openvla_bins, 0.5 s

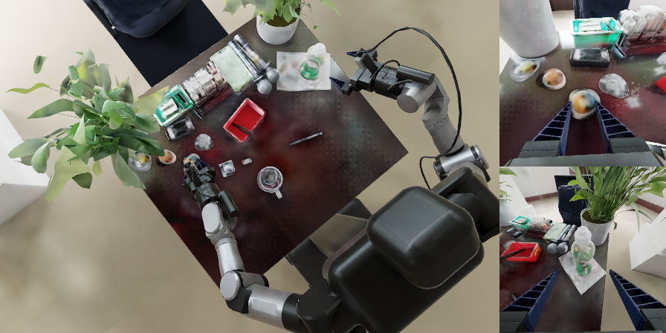R 304 -338 1242, -69 -45 57, 58 -81 7, 103. L -217 -12 1402, -42 -67 61, 86 -51 4, 47. Camera 1415, 0 -8 -100

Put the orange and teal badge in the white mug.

128 128 128 128 128 128 255 223 145 76 53 171 124 77
